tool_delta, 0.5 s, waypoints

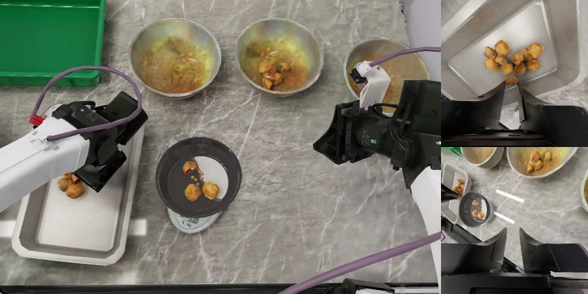R 244 686 295, -49 69 53, 87 31 40, 29. L -173 797 255, -33 93 18, 56 4 83, 27. Camera 848, 7 93 37, 100 -8 0

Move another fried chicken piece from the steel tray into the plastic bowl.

R500500500500499501501 L505503483497500499498
